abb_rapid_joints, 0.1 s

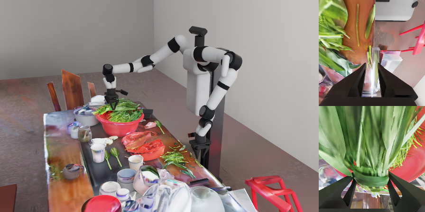R joints -48 18 -21 -57 -81 -89 -61, 523 -182 162, 2 -4 -100, -14 99 -4, 67. L joints -35 97 -81 -110 -12 6 -29, 170 427 48, -2 1 -100, -100 -2 2, 30. Camera 845 1713 860, -31 -89 -34, -94 33 0
T_ROB_R: MoveAbsJ [-47.6,18.0,-21.3,-56.9,-80.9,-89.0,-60.7], vmax, fine, tool0;
T_ROB_R: g_MoveTo 66.5;
T_ROB_L: MoveAbsJ [-34.6,97.4,-81.1,-110.1,-11.6,6.4,-28.8], vmax, fine, tool0;
T_ROB_L: g_MoveTo 29.9;

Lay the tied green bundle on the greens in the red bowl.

T_ROB_R: MoveAbsJ [-44.5,14.9,-19.8,-56.9,-97.4,-88.7,-46.4], vmax, fine, tool0;
T_ROB_R: g_MoveTo 61.6;
T_ROB_L: g_MoveTo 29.3;
